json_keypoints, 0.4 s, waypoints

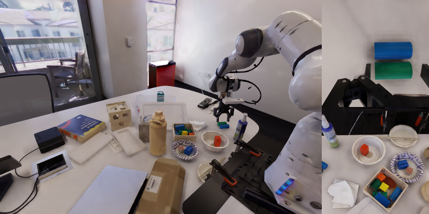R 435 -424 39, -23 17 -96, 54 84 2, 76. Camera 38 530 647, 65 -59 -48, -66 -75 2
{"arm": {"points": [462.4, -444.4, 154.2, 408.8, -464.6, 38.4, 460.3, -383.6, 40.2]}}

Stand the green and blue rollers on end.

{"arm": {"points": [454.3, -485.6, 191.7, 396.1, -460.4, 79.2, 477.7, -411.4, 88.6]}}
